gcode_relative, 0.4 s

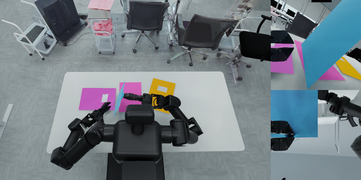R 284 84 334, 13 99 7, 0 -7 100, 9. L 331 237 64, 80 -57 -21, -44 -30 -85, 10. Camera -187 22 1353, 45 -1 -89, 1 -100 1

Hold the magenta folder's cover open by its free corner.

T1 G91 G1 X-20.1 Y45.9 Z-2.1 A0.7 B-0.2 C5.1 S0.0
T2 G91 G1 X0.0 Y0.0 Z0.0 A0.0 B0.0 C0.0 S11.2
